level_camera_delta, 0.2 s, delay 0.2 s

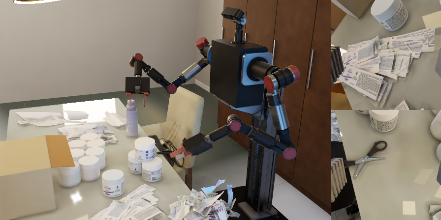R -159 669 1929, 0 79 -62, -100 -2 -3, 70. L 47 739 1430, -86 51 3, 36 56 74, 69. Camera 941, 0 34 94, 100 0 0

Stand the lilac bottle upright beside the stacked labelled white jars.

R477495618488507500500 L546482445536461499501
